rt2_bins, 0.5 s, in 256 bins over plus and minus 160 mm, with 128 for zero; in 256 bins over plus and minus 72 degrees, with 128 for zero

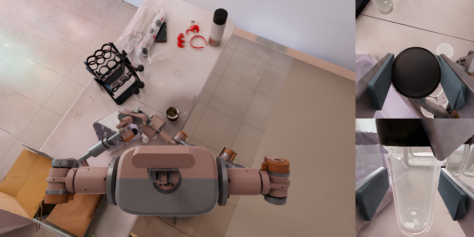R 426 215 55, 63 78 -5, 78 -63 0, 52. L 429 214 100, 53 -13 -84, -23 -97 1, 44. Camera -43 -42 1355, 33 1 -94, 1 -100 -1

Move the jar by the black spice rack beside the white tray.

0 128 128 128 128 128 128 93 128 127 126 129 128 127 65
